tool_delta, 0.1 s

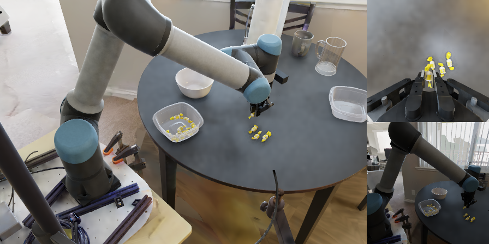R 268 820 872, 0 100 0, 56 0 -83, 14. Camera 916, 0 71 70, 100 0 0

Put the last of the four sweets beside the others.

R542533554500499479486
